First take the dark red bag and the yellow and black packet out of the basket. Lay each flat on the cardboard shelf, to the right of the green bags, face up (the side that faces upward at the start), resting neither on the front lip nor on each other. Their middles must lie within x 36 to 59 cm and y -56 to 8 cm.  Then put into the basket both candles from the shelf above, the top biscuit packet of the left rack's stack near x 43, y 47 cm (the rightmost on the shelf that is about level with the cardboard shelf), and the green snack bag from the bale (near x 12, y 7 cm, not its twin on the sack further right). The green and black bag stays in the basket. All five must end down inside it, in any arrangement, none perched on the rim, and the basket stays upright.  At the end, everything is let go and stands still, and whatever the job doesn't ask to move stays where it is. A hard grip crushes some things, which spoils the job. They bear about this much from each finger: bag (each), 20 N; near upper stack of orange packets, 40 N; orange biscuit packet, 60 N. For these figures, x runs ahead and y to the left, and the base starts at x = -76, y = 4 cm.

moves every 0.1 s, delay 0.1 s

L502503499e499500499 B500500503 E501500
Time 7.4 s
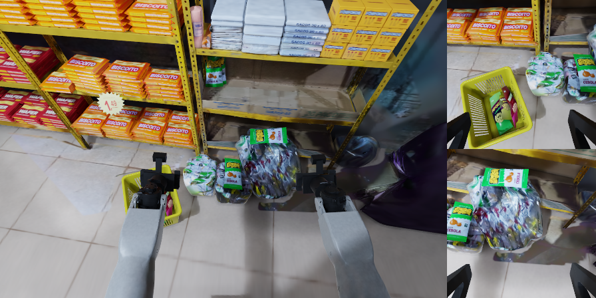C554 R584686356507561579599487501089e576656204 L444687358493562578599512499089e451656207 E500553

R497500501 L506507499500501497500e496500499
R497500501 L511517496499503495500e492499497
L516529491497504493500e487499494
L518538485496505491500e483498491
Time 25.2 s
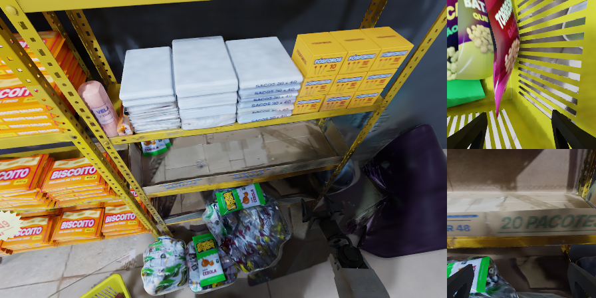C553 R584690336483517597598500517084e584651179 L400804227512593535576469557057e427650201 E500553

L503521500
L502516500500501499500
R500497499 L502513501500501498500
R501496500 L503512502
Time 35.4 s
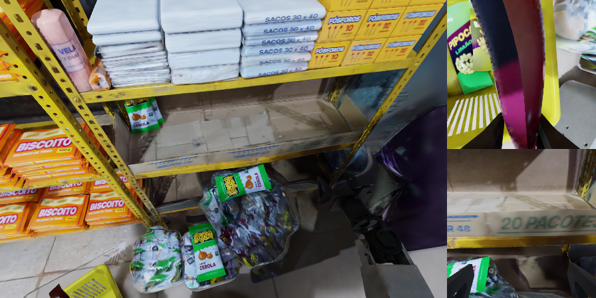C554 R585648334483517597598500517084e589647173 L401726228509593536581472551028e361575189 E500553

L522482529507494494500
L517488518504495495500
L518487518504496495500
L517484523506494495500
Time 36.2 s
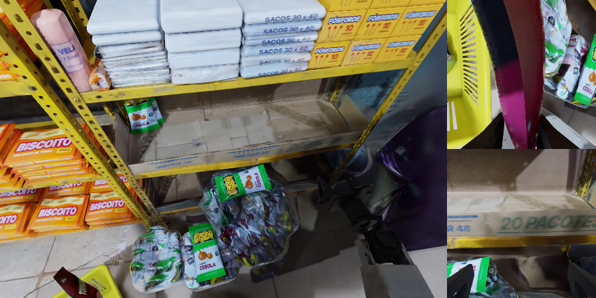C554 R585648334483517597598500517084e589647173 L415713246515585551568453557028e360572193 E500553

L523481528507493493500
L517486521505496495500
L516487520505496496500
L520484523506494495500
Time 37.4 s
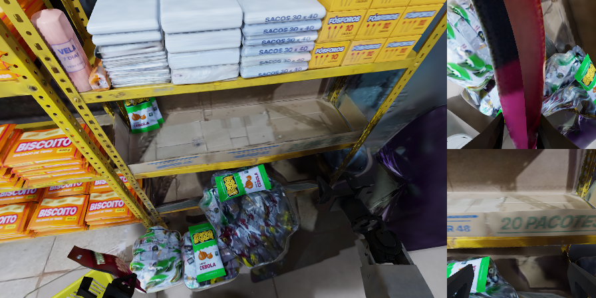C554 R585648334483517597598500517084e589647173 L434695271518569570543430558028e362579191 E500553

L538469539508492492500
L541469536507493491500
L536468541506493493500e525546482
L535464547508494495500e530551483
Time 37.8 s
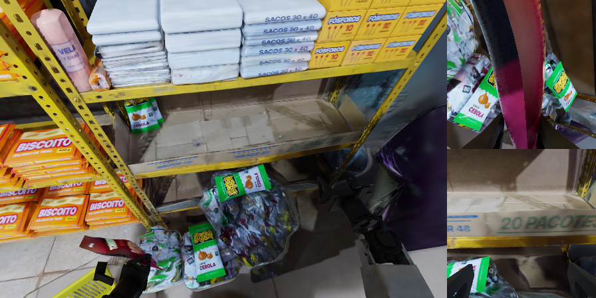C554 R585648334483517597598500517084e589647173 L446685285516562577530423556028e368591185 E500553

L539464545507495495500e533554489
L543464544505496494500e534555500
L541459548506497495500
L538458549506498497500
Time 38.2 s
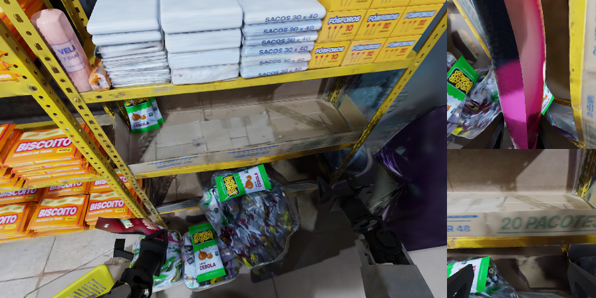C554 R585648334483517597598500517084e589647173 L459673300514557581523419554028e379608183 E500553

L536460547504500499500e527542532
L537459549503500500500e529541539
L536460546503501500500e528538541
L535464541503502500500e525532542
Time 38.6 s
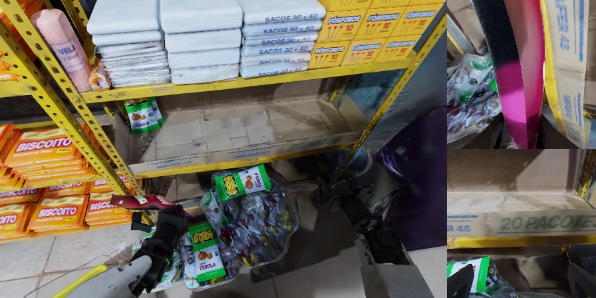C554 R585648334483517597598500517084e589647173 L470662314513556582523418552028e387621192 E500553

L531467539503502500500e523526543
L521476529e515517532
L519480528502501500500e515515531
L520485527501501501500
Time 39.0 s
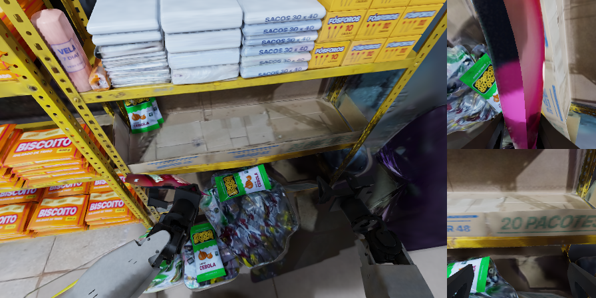C554 R585648334483517597598500517084e589647173 L481652325515554582524417550028e395630205 E500553

L522484530501502501500
L517483524
L516485524
L519490526501501501500e511504536
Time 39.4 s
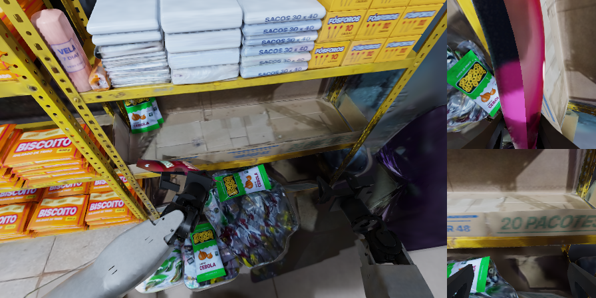C554 R585648334483517597598500517084e589647173 L488648335516555582526417550028e401634217 E500553

L524490530e513503543
L516485527
L515484529503501500500
L520491529
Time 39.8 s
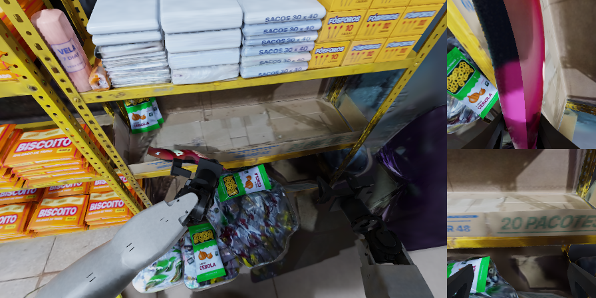C554 R585648334483517597598500517084e589647173 L495645343517555582528418549028e406635229 E500553

L525495530501502500500e518501537
L519491523e509497531
L515489526
L515491532503500500500
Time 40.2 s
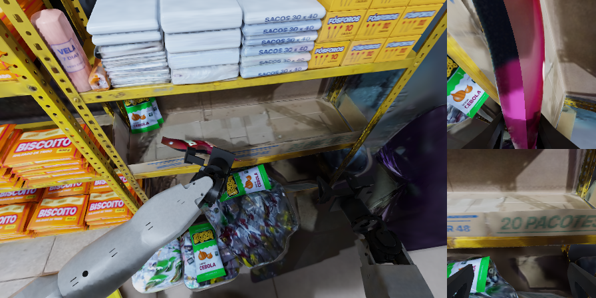C554 R585648334483517597598500517084e589647173 L504644352519555581529418549028e412635240 E500553

L523497532501502500500
L522495521e512496527
L519494523e509493527
L517496530503501500500
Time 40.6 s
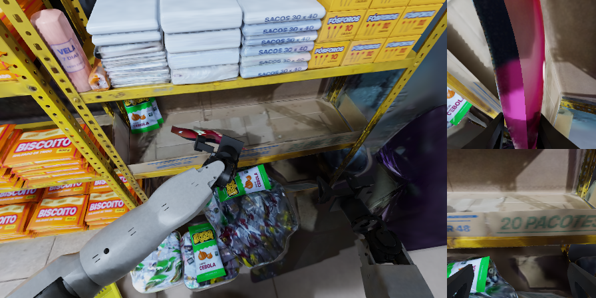C554 R585648334483517597598500517084e589647173 L511644361521555581530418548028e418635249 E500553

L517497536503501500500
L518496522
L521498521e515495522
L522501526502502500500e517494525
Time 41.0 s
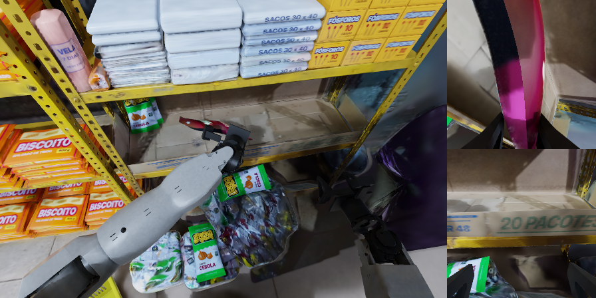C554 R585648334483517597598500517084e589647173 L517644372522553582531417546028e424633257 E500553

L521502534
L515494526
L520496522502502499500
L523499525502503499500
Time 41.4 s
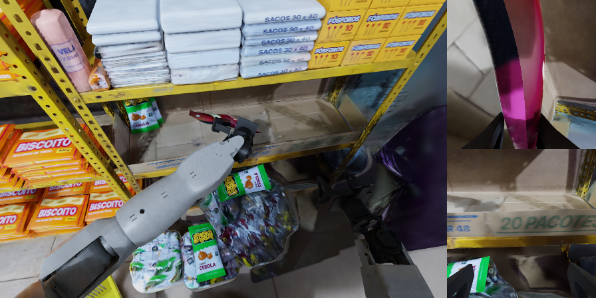C554 R585648334483517597598500517084e589647173 L524645381523553582532417545028e432631265 E500553

L522505531
L519499522
L521497522502502499500
L523501526502503499500
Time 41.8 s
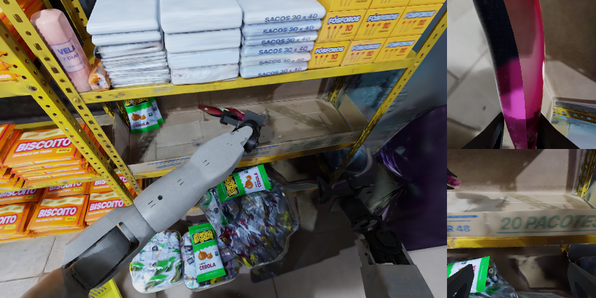C554 R585648334483517597598500517084e589647173 L531647391524552582533416544028e441630271 E500553

L522506531
L517500519
L518502518502502499500
L520509523502502499500
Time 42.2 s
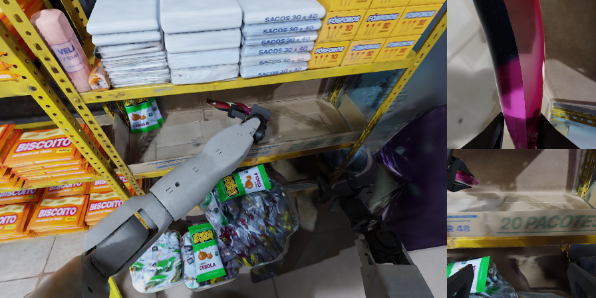C554 R585648334483517597598500517084e589647173 L538649400526551582533416542028e450628276 E500553

L511513520
L512511515
L514511514
L510517514e523501502
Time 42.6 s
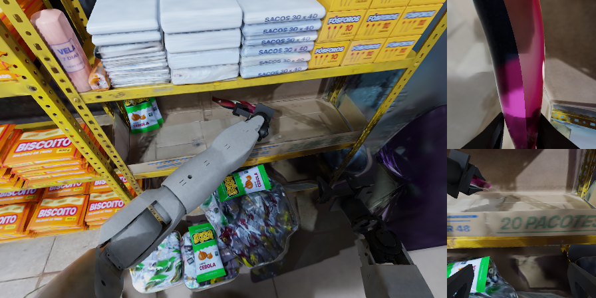C554 R585648334483517597598500517084e589647173 L542654407527551582533415541028e457626279 E500553

L507517510e520503499
L506509505
L505511502
L503511504
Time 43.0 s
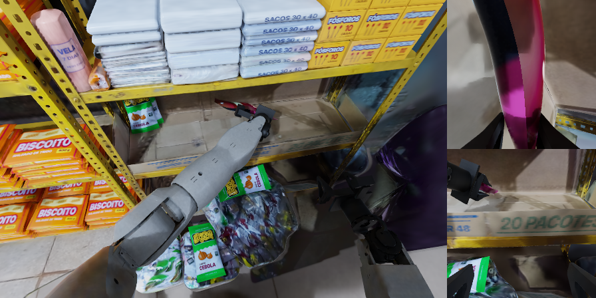C554 R585648334483517597598500517084e589647173 L544660411527551582533415542028e464626280 E500553

L503511504
L503506503
L503503503
L504503503
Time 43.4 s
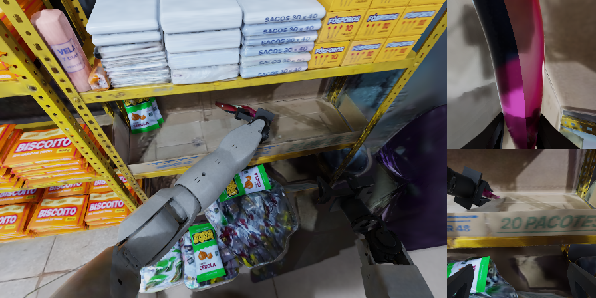C554 R585648334483517597598500517084e589647173 L544664412527551581533416542028e466626279 E500553

L503504504
L504505504
L504505504
L504502503
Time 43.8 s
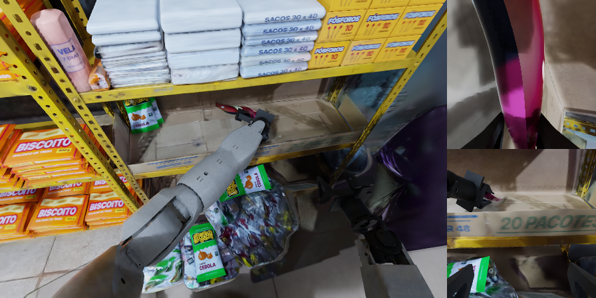C554 R585648334483517597598500517084e589647173 L544667413527551582533415542028e467625280 E500553

L503498502
L503497501
L502498501
L502498501
L502498501
L502498501
hold
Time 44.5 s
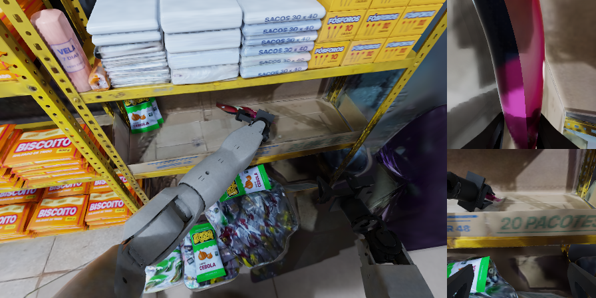C554 R585648334483517597598500517084e589647173 L545667413527551582533415542028e468625280 E500553

hold
hold
hold
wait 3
L500502500500501500515
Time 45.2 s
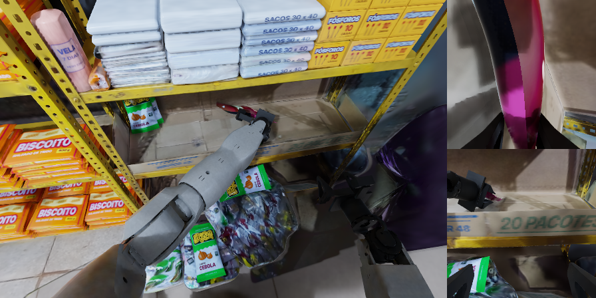C554 R585648334483517597598500517084e589647173 L545667413527551582533415542028e469625280 E500553

L499502500500501500514
L499502500500500500509
L498503500
L499503500
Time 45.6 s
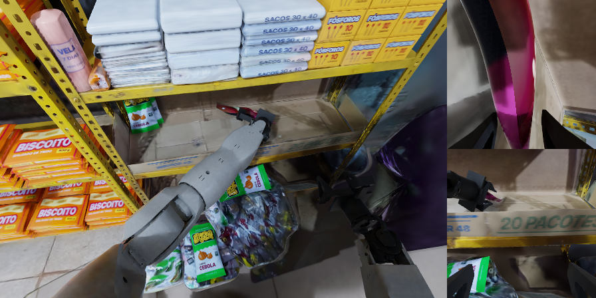C554 R585648334483517597598500517084e589647173 L546666413528550582533415541040e469625280 E500553

L499503500
L498496495500500500495
L497490490500500500495
L495482486
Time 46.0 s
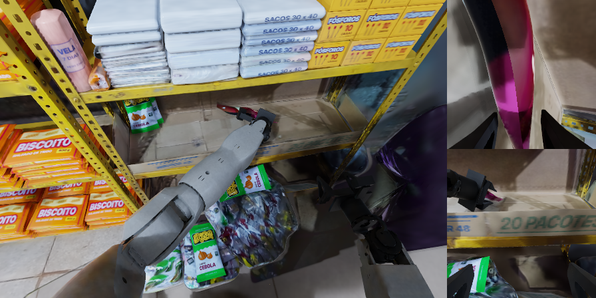C554 R585648334483517597598500517084e589647173 L546664412529550582533415541037e467625280 E500553

L490481484
L489473483500500500506
L490466483500500500506
L491460484
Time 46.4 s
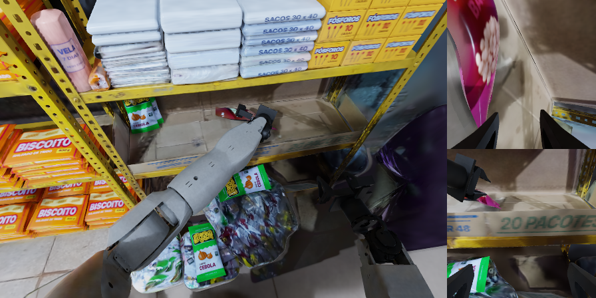C554 R585648334483517597598500517084e589647173 L544654406529551581533415541038e459627278 E500553

L492459485
L494475492
L496492498
L497503500
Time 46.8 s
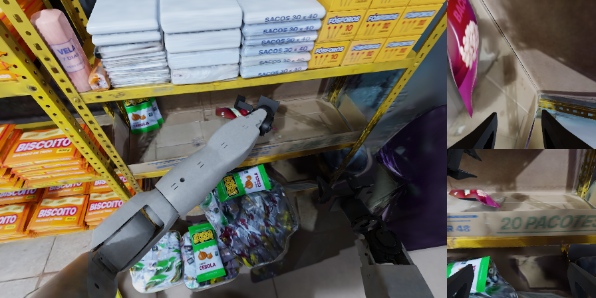C554 R585648334483517597598500517084e589647173 L542640401530549582533414540040e453627278 E500553

L499505499
L499505499
L498505499
L499504499
L499503500
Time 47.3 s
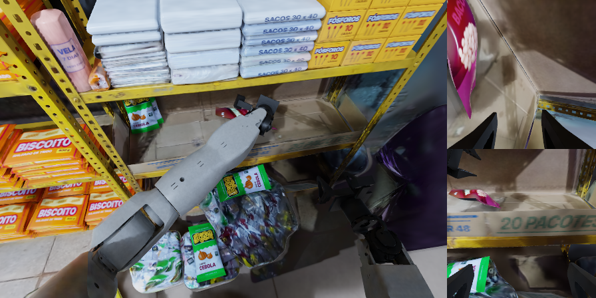C554 R585648334483517597598500517084e589647173 L542640401529549582533414540040e453627278 E500553

hold
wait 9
L491502487499501502500
L483502475498503503500
L476502469497504503500
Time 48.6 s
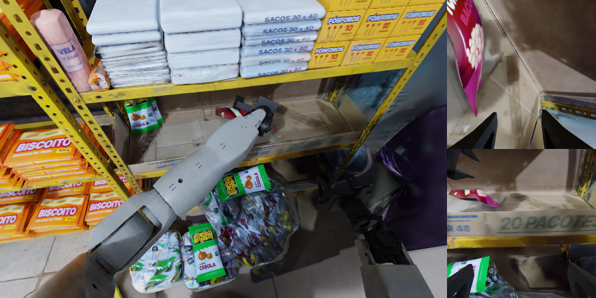C554 R585648334483517597598500517084e589647173 L540640398529551581534416541040e450627277 E500553

L481504479498502502500
L483504479498502502505
L484503473498503502505
L482501467498504502500e464499488
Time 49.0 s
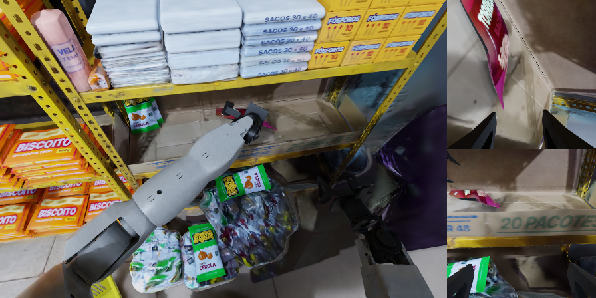C554 R585648334483517597598500517084e589647173 L532641389529555578539418543043e439628272 E500553

L483505478498502502500e471497493
L479506481498501503500
L478505478498501502500
L480504470498503501500
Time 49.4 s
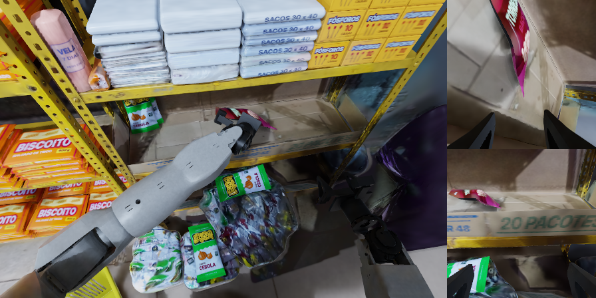C554 R585648334483517597598500517084e589647173 L525643379530559575543421544044e428628268 E500553

L484507478498502501500
L482511479498502502500
L480511476499502502500
L479509470499503501500e468495482
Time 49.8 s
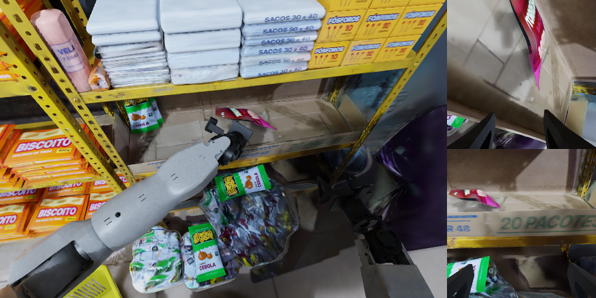C554 R585648334483517597598500517084e589647173 L518645370530561573546423544044e418628262 E500553

L483510479e475495488
L481512481498501502500
L480511479
L479513472499502501500
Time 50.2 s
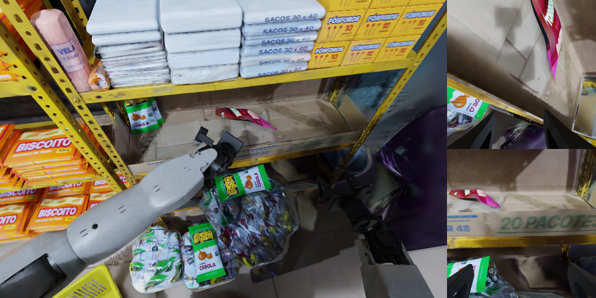C554 R585648334483517597598500517084e589647173 L510648362531563571549425545044e409625256 E500553

L482514480
L482515482499501501505
L482514479499501500505
L479516474
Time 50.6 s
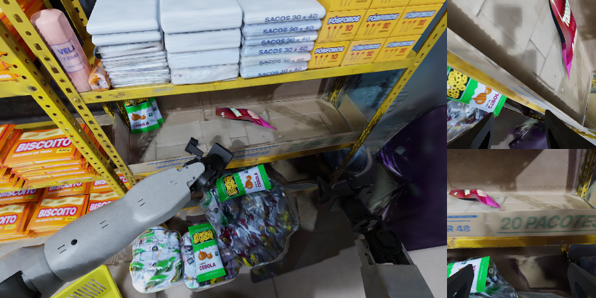C554 R585648334483517597598500517084e589647173 L502653353531564570550426545048e400624248 E500553

L483516480
L482518482
L482517481500501500500
L479519478
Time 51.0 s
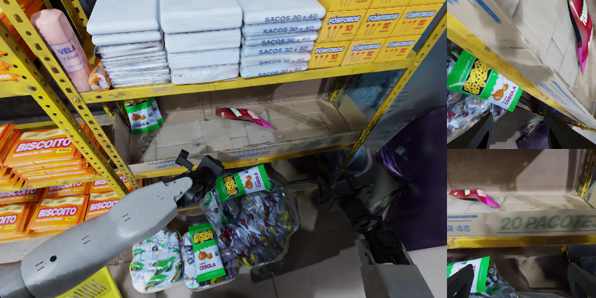C554 R585648334483517597598500517084e589647173 L496659347531565570551427545048e394622241 E500553

L482518482e489501476
L483518482e492502475
L485520479
L482525473498502500500
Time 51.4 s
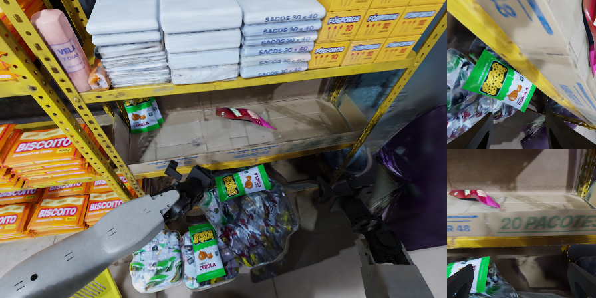C554 R585648334483517597598500517084e589647173 L488664340531565570551427545048e389620232 E500553

L482520481
L482517484e492498478
L482516483e492499474
L480524475
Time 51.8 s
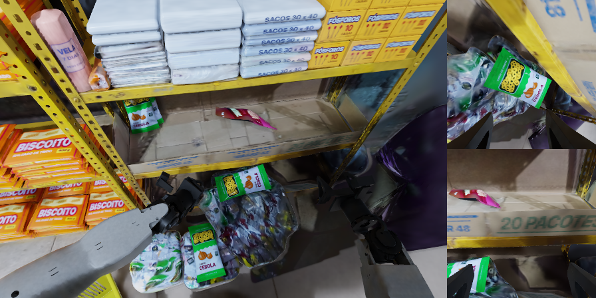C554 R585648334483517597598500517084e589647173 L480670335531565570552427545048e384617224 E500553

L486526474
L483520480
L481515484
L477520479e490492476
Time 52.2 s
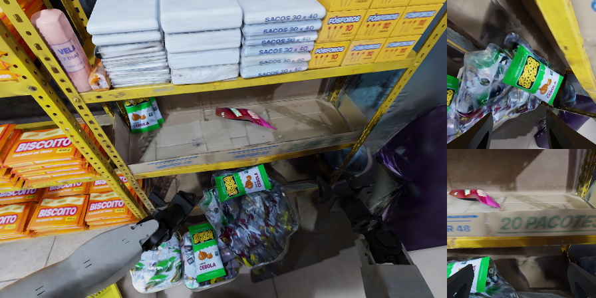C554 R585648334483517597598500517084e589647173 L474678326532565569552427545048e380615216 E500553

L482519481e495497479
L484522479
L484521477
L477522476
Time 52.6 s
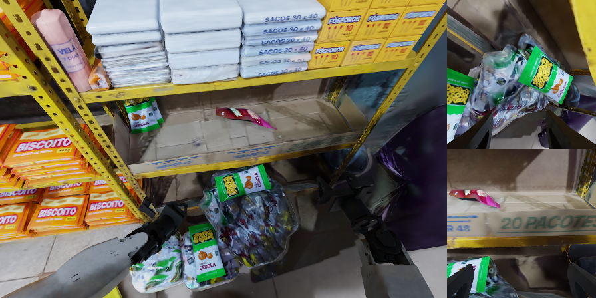C554 R585648334483517597598500517084e589647173 L467684319532565569552427545048e377611209 E500553

L479518483
L481518483e496495484
L482517482e496495483
L479523475
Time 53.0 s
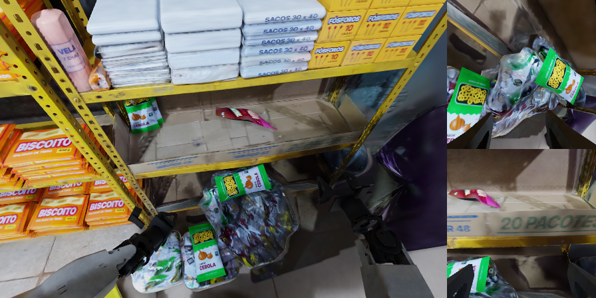C554 R585648334483517597598500517084e589647173 L458689314531565569552427545048e374607204 E500553

L485524475497501500500
L481519480
L481515484
L476519479e496493484
